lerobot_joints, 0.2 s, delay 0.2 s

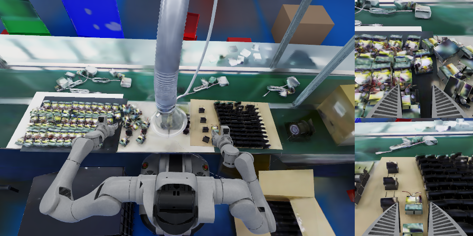R joints -110 -31 14 -150 76 -64 -51, 465 -260 88, 77 0 -64, 0 -100 0, 53. L joints 114 59 -23 -119 -79 47 23, 524 425 43, 71 1 -71, 2 -100 0, 55. Camera -191 9 1245, 54 -1 -84, 1 -100 2
{"right_j1.pos": -109.7, "right_j2.pos": -31.3, "right_j3.pos": 14.0, "right_j4.pos": -149.5, "right_j5.pos": 75.7, "right_j6.pos": -64.2, "right_j7.pos": -50.6, "right_grip.pos": 44, "left_j1.pos": 113.8, "left_j2.pos": 59.2, "left_j3.pos": -23.0, "left_j4.pos": -119.3, "left_j5.pos": -78.6, "left_j6.pos": 47.2, "left_j7.pos": 23.4, "left_grip.pos": 46}

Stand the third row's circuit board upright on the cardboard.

{"right_j1.pos": -110.2, "right_j2.pos": -33.2, "right_j3.pos": 13.8, "right_j4.pos": -149.5, "right_j5.pos": 76.8, "right_j6.pos": -62.2, "right_j7.pos": -51.2, "right_grip.pos": 45, "left_j1.pos": 119.3, "left_j2.pos": 56.4, "left_j3.pos": -29.9, "left_j4.pos": -125.3, "left_j5.pos": -81.7, "left_j6.pos": 49.6, "left_j7.pos": 27.9, "left_grip.pos": 46}
